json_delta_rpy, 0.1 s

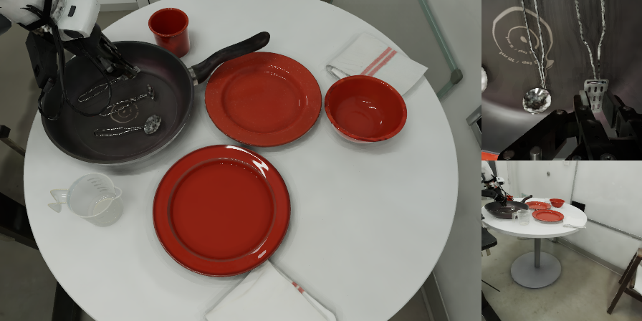R 488 202 43, 42 12 -90, -39 92 -6, 21. Camera 694 -344 640, 4 45 -89, 100 -7 1

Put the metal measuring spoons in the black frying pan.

{"arm": {"position": {"x": 0.1, "y": 0.2, "z": -3.0}, "grip": 0.00}}
